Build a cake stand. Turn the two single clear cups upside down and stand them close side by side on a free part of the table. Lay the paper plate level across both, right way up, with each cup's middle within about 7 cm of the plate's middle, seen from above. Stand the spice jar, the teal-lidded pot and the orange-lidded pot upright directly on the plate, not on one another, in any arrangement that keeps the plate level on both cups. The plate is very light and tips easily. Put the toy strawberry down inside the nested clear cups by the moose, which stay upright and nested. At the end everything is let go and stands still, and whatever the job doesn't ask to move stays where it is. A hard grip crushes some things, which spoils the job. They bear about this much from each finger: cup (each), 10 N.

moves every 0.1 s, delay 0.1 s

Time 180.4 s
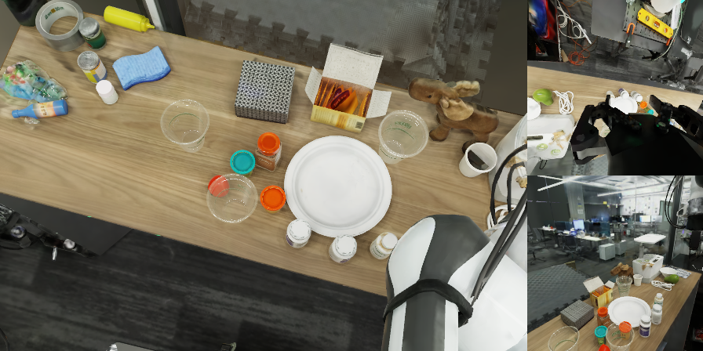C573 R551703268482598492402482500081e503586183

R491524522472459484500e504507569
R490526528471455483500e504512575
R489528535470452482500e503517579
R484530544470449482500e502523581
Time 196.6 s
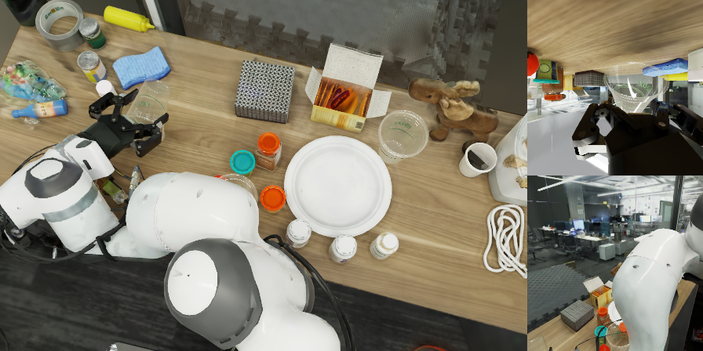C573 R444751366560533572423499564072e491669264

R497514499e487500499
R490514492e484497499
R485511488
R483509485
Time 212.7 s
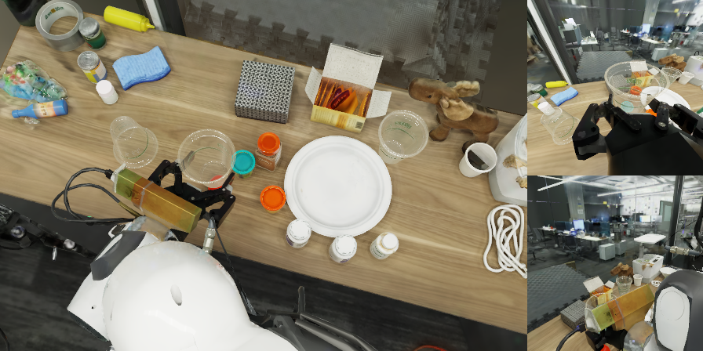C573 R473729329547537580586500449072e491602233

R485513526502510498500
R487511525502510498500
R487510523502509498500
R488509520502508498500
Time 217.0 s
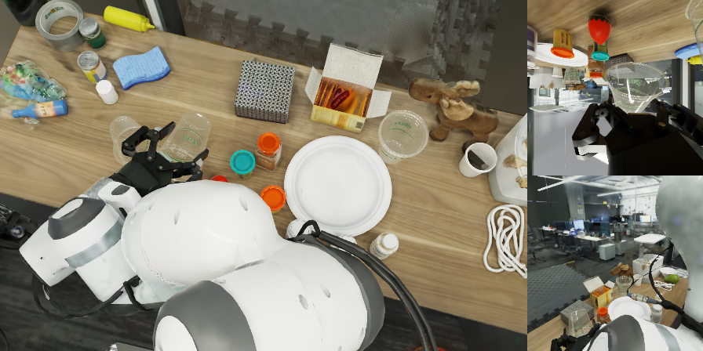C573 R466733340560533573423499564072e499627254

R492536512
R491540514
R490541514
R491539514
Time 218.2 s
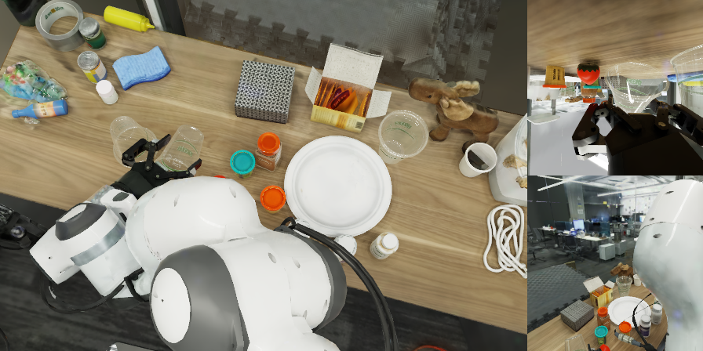C573 R459755342560533573423500564072e493646261

R482508481
R488507484
R491509484499502502500e498508502
R493509484498502502500e501508502
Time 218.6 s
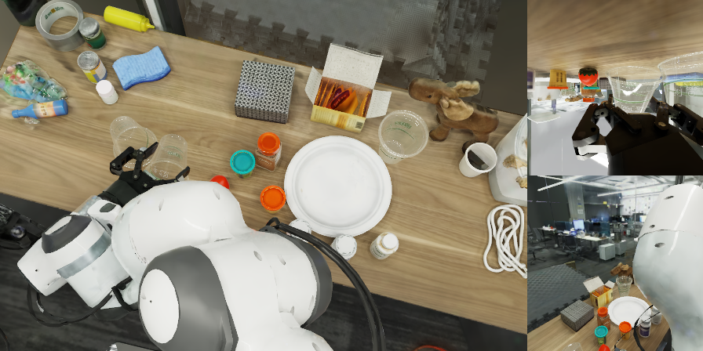C573 R454756339559533574422500563072e491648262

R495508486498502502500
R496508487
R497508488
R498507488
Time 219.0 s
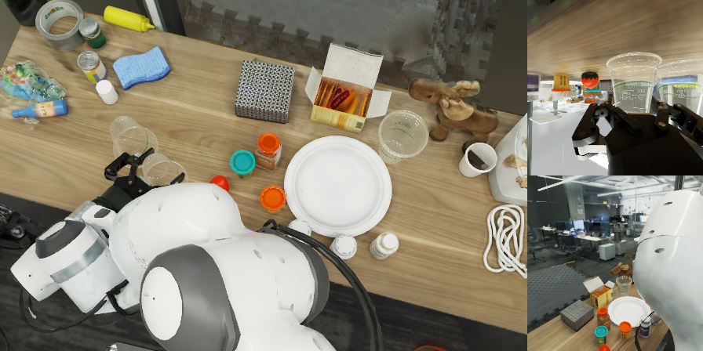C573 R451757336559534573422499563072e491649262

R497507488498501501500
R497507487e504507502
R497506488e504507502
R499506490
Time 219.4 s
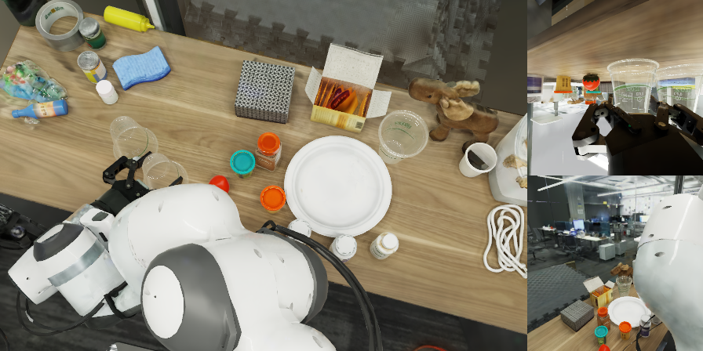C573 R450759335559535572423500564072e491651262

R500505493
R501504495
R501502496
R501502496
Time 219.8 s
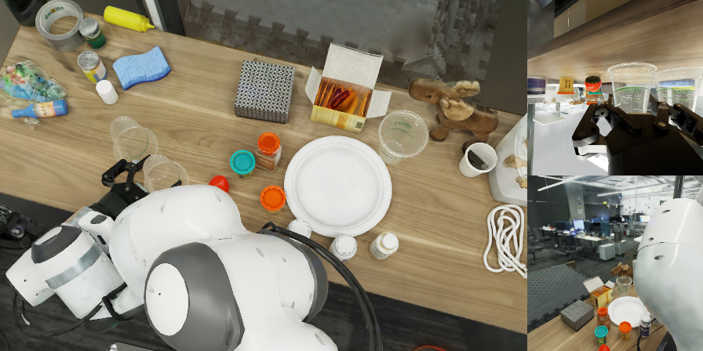C573 R450759334560536572423500564072e491652263

R500502496
R500501497
R500501498
hold
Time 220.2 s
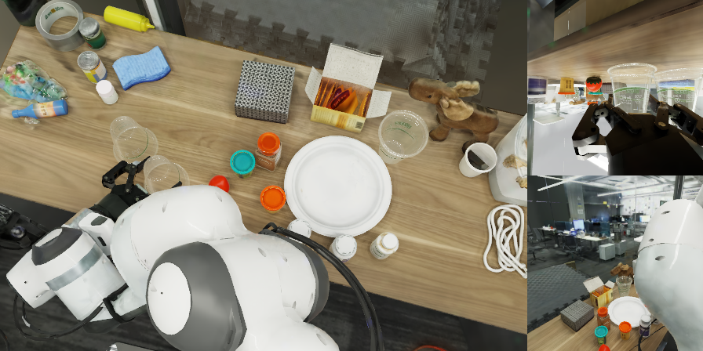C573 R450760333560536572423500564072e491652263

hold
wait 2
R500501500500500501509
R500501500500500501509
R500501500500500501508
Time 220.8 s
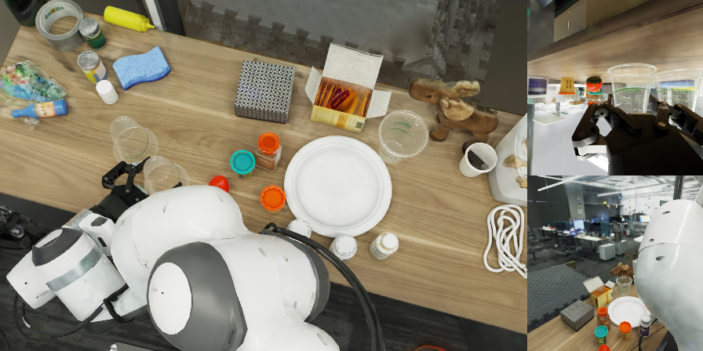C573 R450760333560536572423500564081e492652263

hold
hold
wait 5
R500476501
R500452501
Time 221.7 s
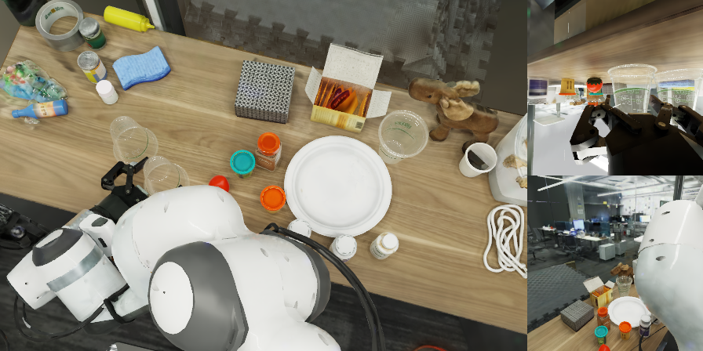C573 R450760333559536572423499564081e493650262

R504439499496500503500
R511433497491499504500
R519450493485498507500
R524470491480497510500
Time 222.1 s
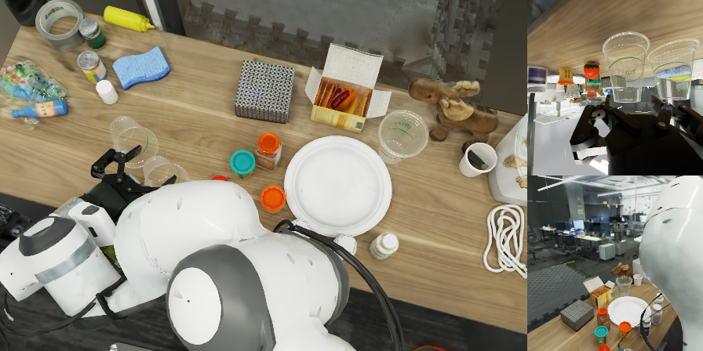C573 R449744334557544570424496565081e501642260

R527488489477496512500
R527498488476497514500
R525503488476497514500
R522505488476497515500
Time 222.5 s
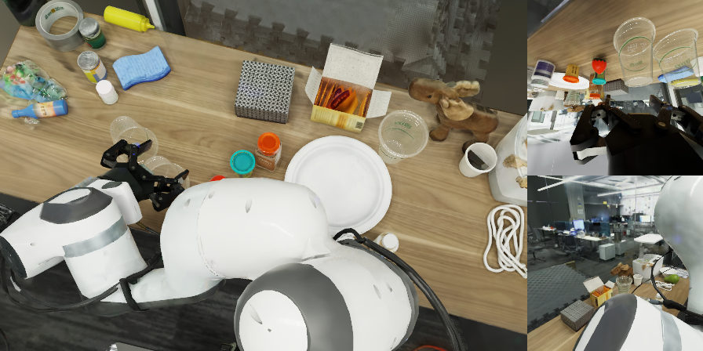C573 R457742333547566559423498563081e517634253

R519506488476496515500e550500479
R518506489476496515500e547506480
R516507489476497516500
R514510490475497517500
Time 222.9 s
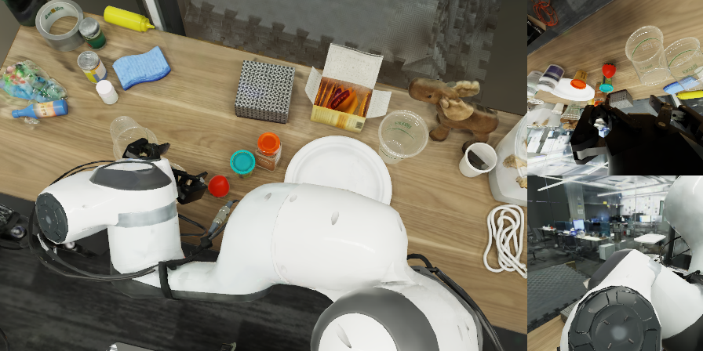C573 R464743330534583544421500562081e532634247

R513512491475497518500
R512512493475497519500
R510512496475497519500
R508512497477497519500
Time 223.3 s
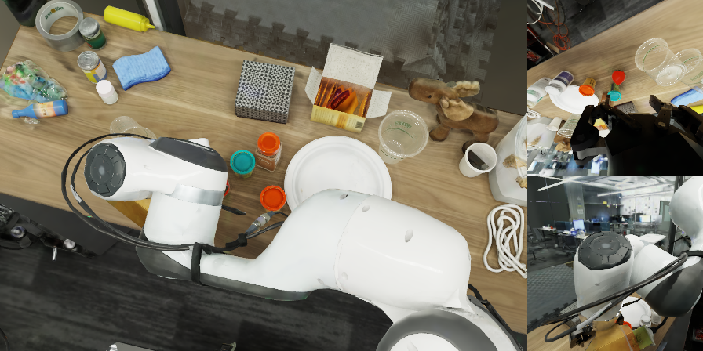C573 R471746327520595524420501560081e543638242

R503510499482498515500
R499511500486498512500
R495511500489498510500
R494511499490498508500
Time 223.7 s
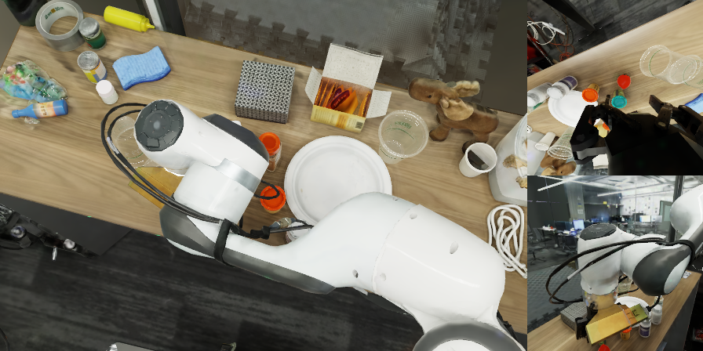C573 R474748326508599511419500559081e549644240

R496510499491499507500
R499510499491499507500
R502511499491499506500
R502509499492499505500
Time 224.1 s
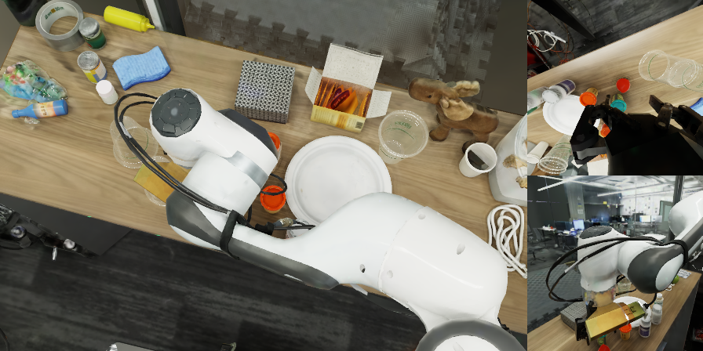C573 R473750326502600505419498559081e550648240

R501508499493499503500
R499506499495499502500
R499505498495499501500
R499504498496499500500
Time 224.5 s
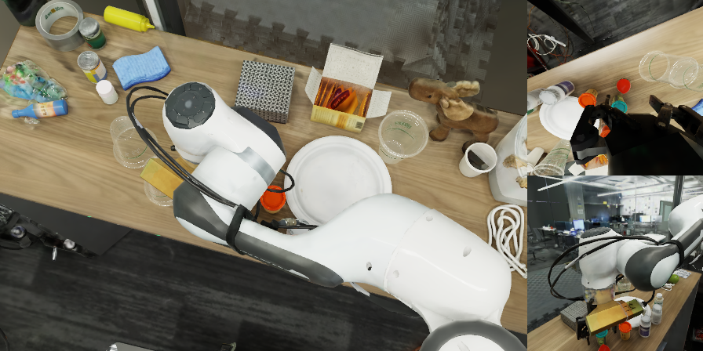C573 R474751326499600503419497559081e551650240

R500504499496499500500
R500504499497499499500
R500503500
R499502500
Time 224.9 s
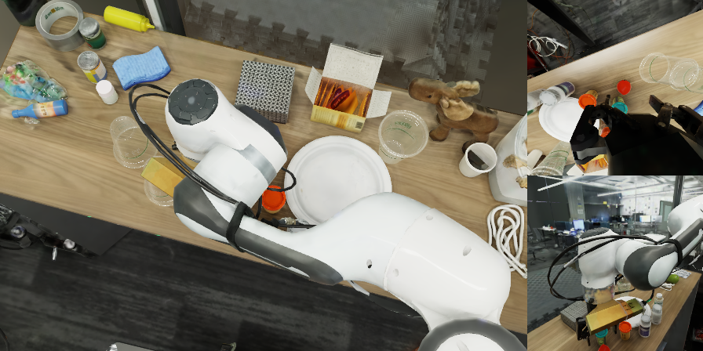C573 R474752326498600501419498558081e551650240

hold
hold
hold
R502500500
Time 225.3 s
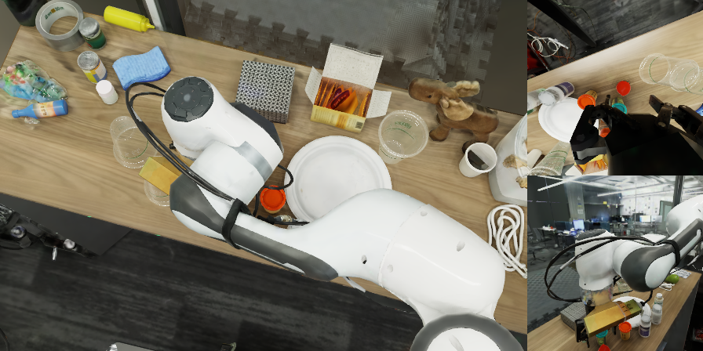C573 R473752326499600500418499558081e550650241

R502500500
R502499500
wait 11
Re495487501
Re488474502
Re481461503
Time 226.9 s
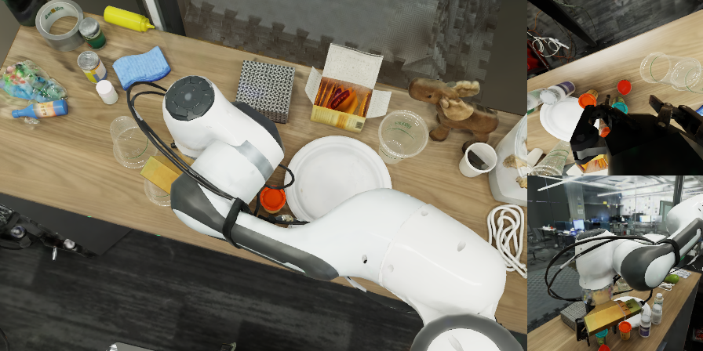C573 R473752326498600499419499558081e548647241

Re473453504
R501498501e468450504
R501497501e464450504
R501498500e463453503
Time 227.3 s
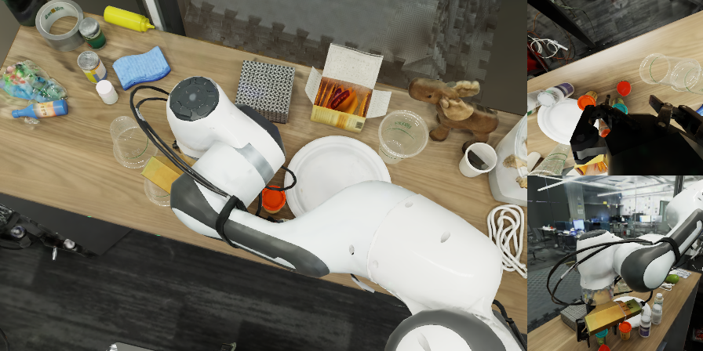C573 R473752326498600500419499558081e542637242

Re462458502
R501502498e463464501
R500504497e463469501
R498505496e462473501
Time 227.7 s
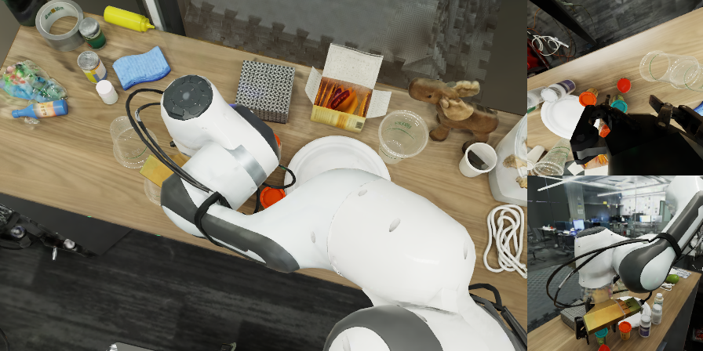C573 R474751327500600501419500558081e530624242

R497505496e460476501
R496504497e458477501
R496503498e456478500
R497501498e454480499
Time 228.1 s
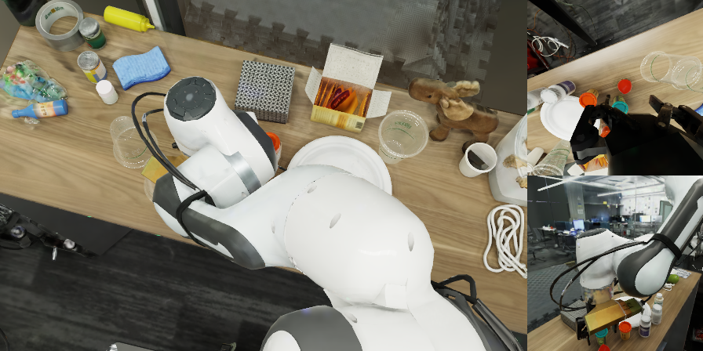C573 R474752326499600500419499558081e518616242

R498501498e452481497
R499501498e451484496
Re451486496
R499502499e451490496
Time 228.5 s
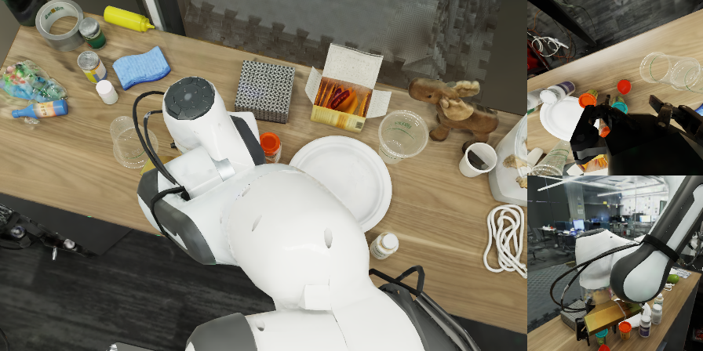C573 R474752326500600500419500558081e505611241

R499502499
R499503499
R500503500
R502504500
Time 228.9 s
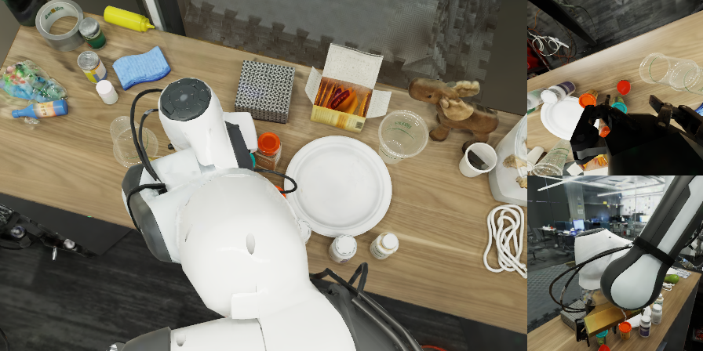C573 R473751326500600500418500558081e496609240

R502503501
R499502501
R496501501
R495501501
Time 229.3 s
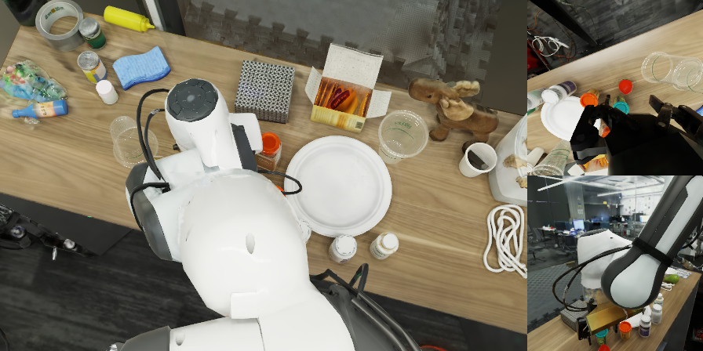C573 R474752326500600500418499558081e496609240

R497501501
R499501501
R501501502
R501501502
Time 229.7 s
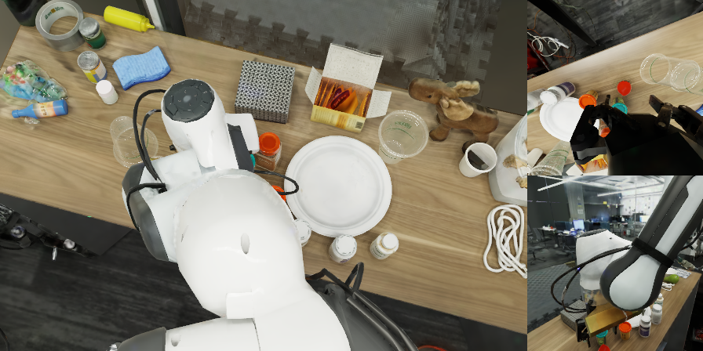C573 R473752325499600500418499558081e496609240

R500501502
hold
hold
hold
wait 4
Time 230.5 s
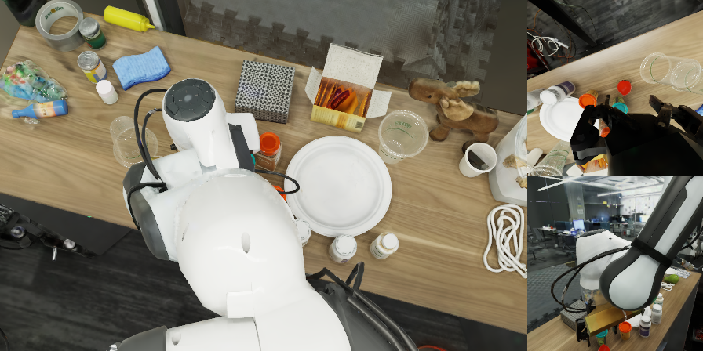C573 R474752326499600500418499558081e496609240

hold
hold
hold
R502511498499500500480
R503521498499500500480
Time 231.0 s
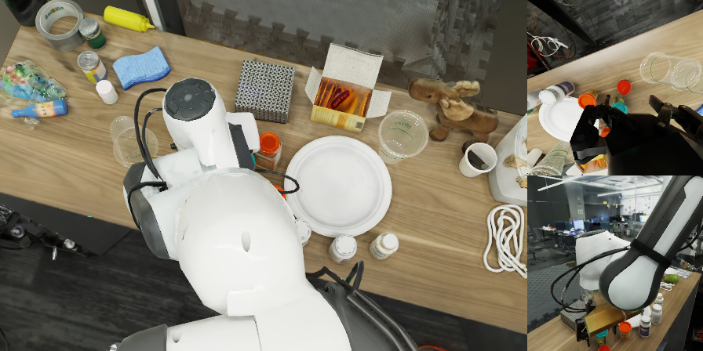C573 R474752326499600500418499558079e496610241

R504522498500500500482
R504524500500500500492
R504523502
R504520503
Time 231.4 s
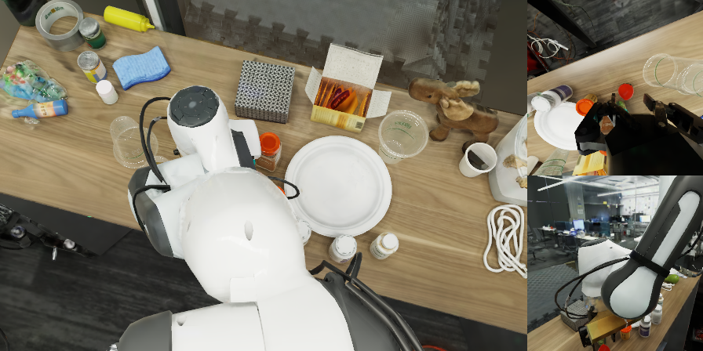C573 R474759325498600499419499558061e496613244

R504515503
R504513503
R503511503
R503509503
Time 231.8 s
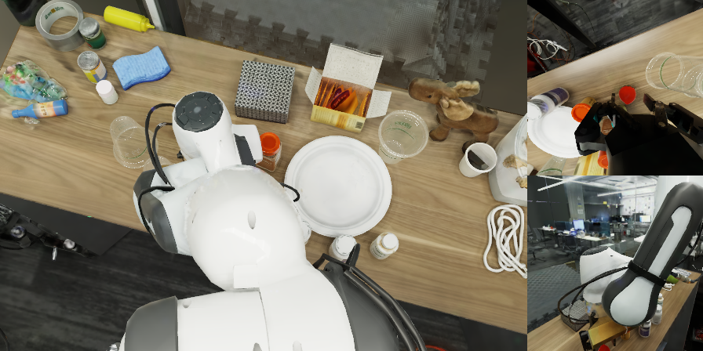C573 R474763325497600498419499559061e496615246

R503508503
R504508503
R504508503
R504508503
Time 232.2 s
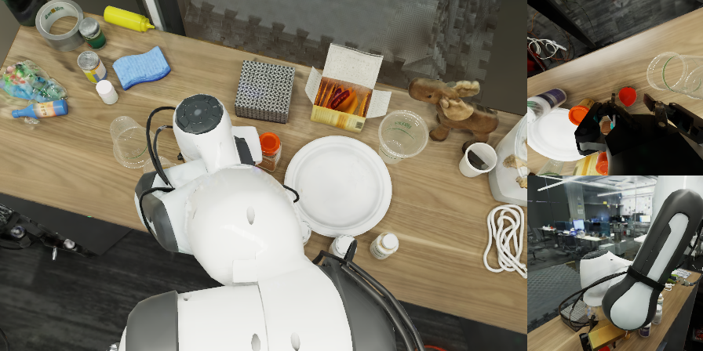C573 R474766325497600498419499558061e496617247

R504506502
R504504502
R504502502
R504501502
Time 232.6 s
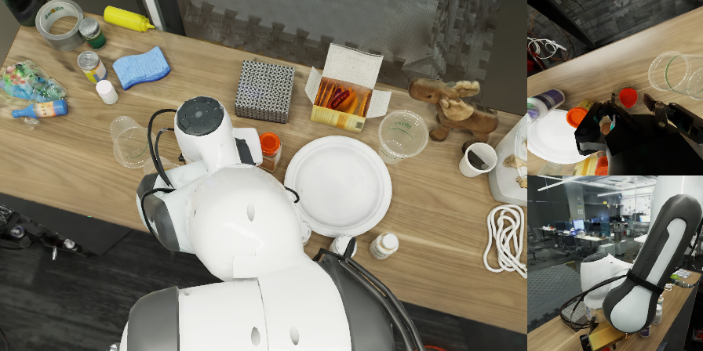C573 R474767325497600498419499558061e496618248

R503500502
R503500502
hold
hold
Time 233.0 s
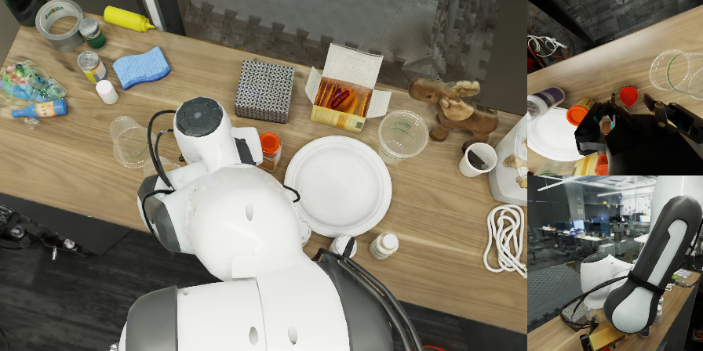C573 R474767325499600499418500558061e496618248

R500500500500501500460
R500500500500501500460
R500500500500500500460
R500500500500500500460
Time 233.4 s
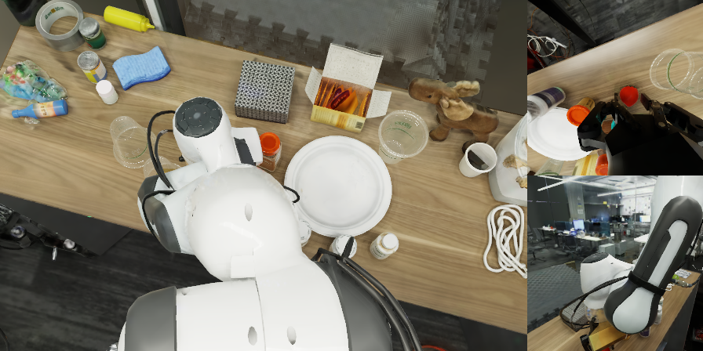C573 R475767325499600499419500558041e496618248

R500500499500500500460
R500500499500500500464
R500500499500500500464
R500500499500500500464
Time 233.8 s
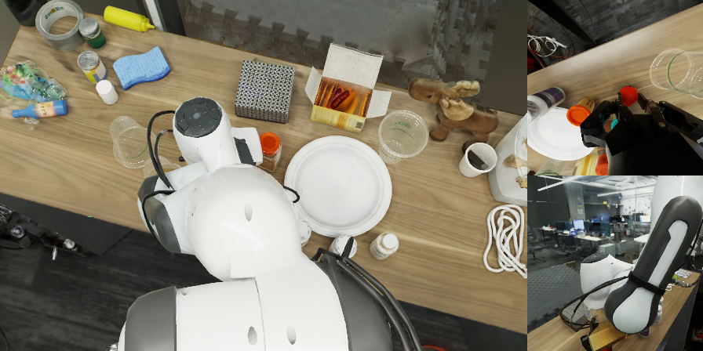C573 R475767326499600500419500558036e496616247

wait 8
R500476499
R500452499
R504429500
R508413496499499500490
R507430490
R526442490497496502490
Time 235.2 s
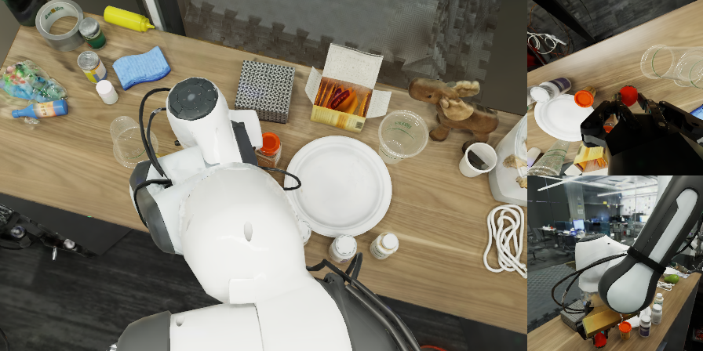C573 R476749330501600503419499559036e497610241

R542455491496494502490
R552470495495493502490
R553479498496492502490
R548486500496492503490
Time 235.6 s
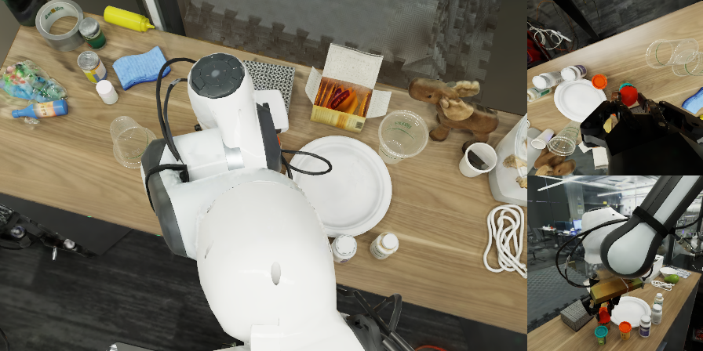C573 R491739331502600503417500555036e500604234

R531490500496493503490
R529490502496493503490
R530490505497493503490
R535490507497493504490
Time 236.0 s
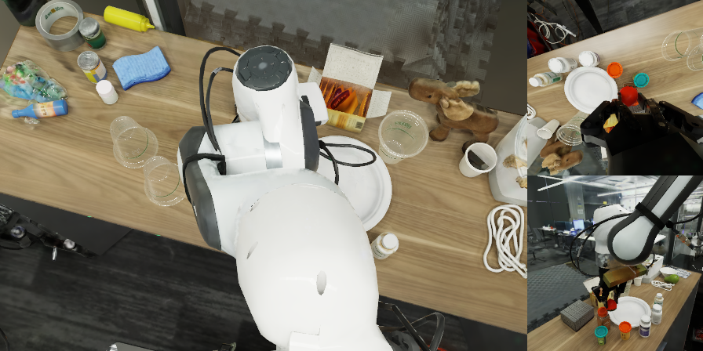C573 R503737332502600502414501551036e505603233

R529492506497494504490
R532493507496494504490
R533494509496493504490
R537494511497493504490
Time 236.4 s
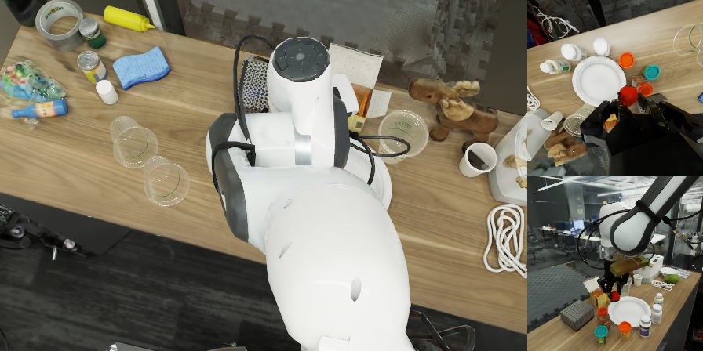C573 R514735334502600502412501547036e509604233

R530495509497494504490
R532495509497494504490
R534495510497493504490
R538494512497492504490
